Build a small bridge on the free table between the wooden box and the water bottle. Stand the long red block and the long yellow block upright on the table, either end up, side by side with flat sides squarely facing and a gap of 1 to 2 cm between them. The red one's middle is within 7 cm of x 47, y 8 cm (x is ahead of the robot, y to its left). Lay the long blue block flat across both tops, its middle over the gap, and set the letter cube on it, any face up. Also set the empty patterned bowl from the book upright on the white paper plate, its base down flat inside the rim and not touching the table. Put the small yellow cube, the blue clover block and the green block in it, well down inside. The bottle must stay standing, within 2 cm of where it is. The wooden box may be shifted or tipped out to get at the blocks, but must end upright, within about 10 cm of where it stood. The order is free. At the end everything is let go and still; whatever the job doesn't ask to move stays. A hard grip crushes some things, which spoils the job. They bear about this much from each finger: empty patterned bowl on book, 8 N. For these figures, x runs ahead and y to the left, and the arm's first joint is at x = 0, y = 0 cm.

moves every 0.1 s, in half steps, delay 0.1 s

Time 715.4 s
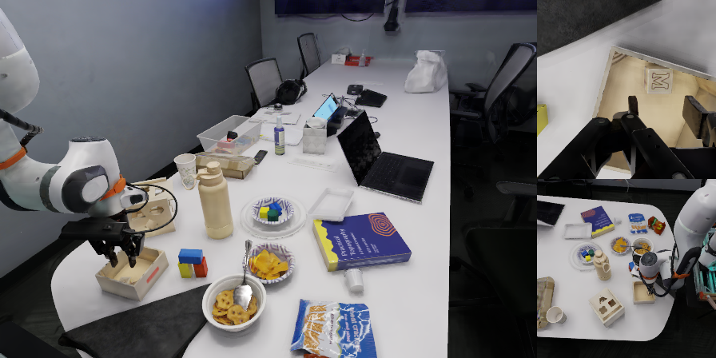C532 R398648386496599490400496503046e400483337

hold
R504498500
R504498500
R504498500
R504498500
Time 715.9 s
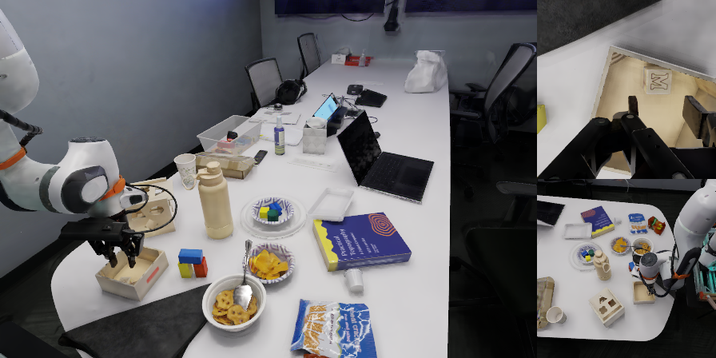C532 R398648386496599490400496503046e400484337

hold
hold
hold
hold
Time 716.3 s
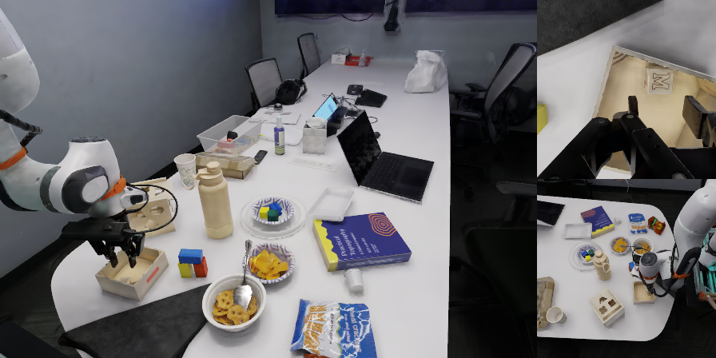C532 R399648386496599490400496503046e400484337

hold
R494508499500504500500
R490520498497508501500
R486536496497508501500
R485552495497508501500
R486554498498506499500
R489550499
